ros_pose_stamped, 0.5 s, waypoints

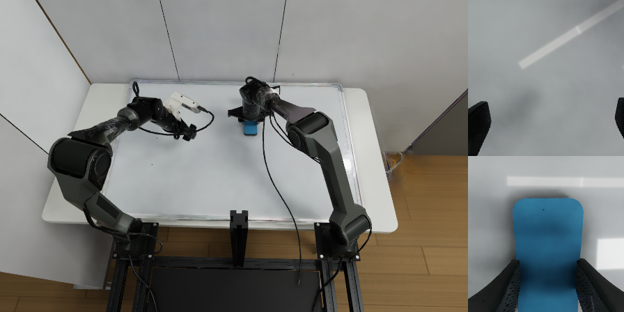R 438 -55 32, 19 -2 -98, 0 -100 2, 42. L 345 187 124, 32 -19 -93, -51 -86 0, 99. Camera -199 -8 938, 47 1 -88, 1 -100 -1
right_pose: {position: {x: 0.4382, y: -0.0553, z: 0.0322}, orientation: {x: 0.996, y: 0.000, z: 0.093, w: 0.009}}
right_gripper: {position: 0.0422}
left_pose: {position: {x: 0.3447, y: 0.1868, z: 0.1238}, orientation: {x: 0.947, y: -0.260, z: 0.183, w: 0.052}}
left_gripper: {position: 0.0995}

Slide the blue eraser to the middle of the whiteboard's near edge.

right_pose: {position: {x: 0.4413, y: -0.1142, z: 0.0219}, orientation: {x: 0.996, y: -0.010, z: 0.093, w: 0.008}}
right_gripper: {position: 0.0000}
left_pose: {position: {x: 0.3446, y: 0.1869, z: 0.1236}, orientation: {x: 0.947, y: -0.260, z: 0.183, w: 0.052}}
left_gripper: {position: 0.1001}
